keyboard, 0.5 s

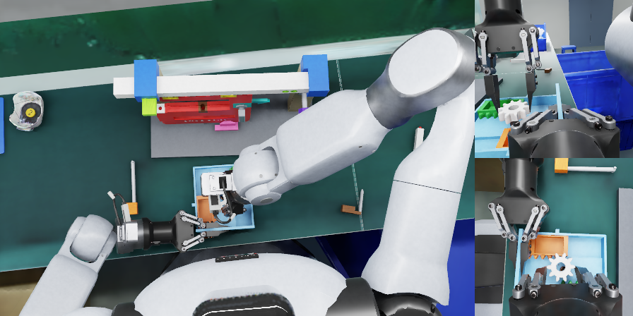R -34 1229 117, -26 97 -3, -13 0 99, 45. L -22 1241 50, 96 26 7, 7 0 -100, 6. Camera 1273, 0 99 17, 100 0 0

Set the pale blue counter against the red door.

R> d1 x45 L> x6
